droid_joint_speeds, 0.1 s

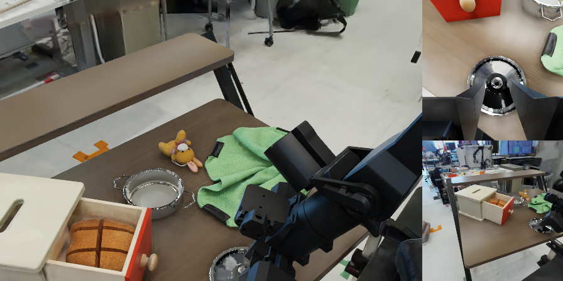R joints -2 112 43 11 -15 -22, 383 34 26, 51 25 -82, 43 -90 -1, 34. Camera 167 360 540, 53 -59 -61, -75 -66 0

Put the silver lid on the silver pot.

[0.01, 0.07, -0.02, 0.10, 0.01, 0.01, 0.60]
